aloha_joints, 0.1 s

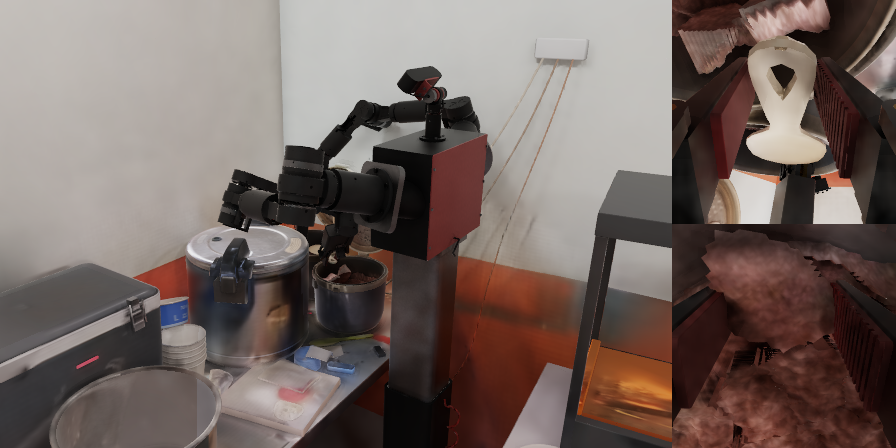R joints -11 66 133 44 -36 36 -22, 594 -256 106, 9 1 -100, 67 -74 5, 47. L joints 3 91 11 -100 -32 70 67, 345 -117 232, 49 -41 -77, 55 83 -9, 32. Camera -763 1386 1045, 55 -76 -34, -81 -59 0
[0.049, 1.580, 0.198, -1.741, -0.560, 1.229, 1.170, 0.38, -0.198, 1.151, 2.329, 0.761, -0.624, 0.631, -0.385, 0.55]

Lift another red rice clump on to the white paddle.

[0.049, 1.580, 0.198, -1.741, -0.560, 1.229, 1.170, 0.00, -0.188, 1.154, 2.315, 0.769, -0.629, 0.631, -0.370, 0.56]
